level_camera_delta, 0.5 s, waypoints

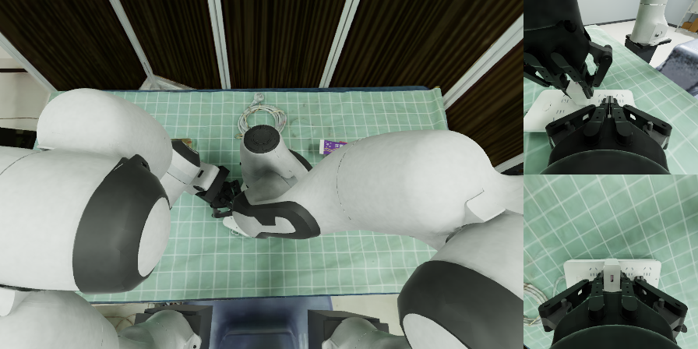R 10 790 264, 0 100 -1, -43 0 -90, 27. L -38 802 219, 70 63 -34, -43 0 -90, 1. Camera 852, 2 92 38, 100 -2 0

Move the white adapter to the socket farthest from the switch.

R500487500500500500474 L500509501501500502499
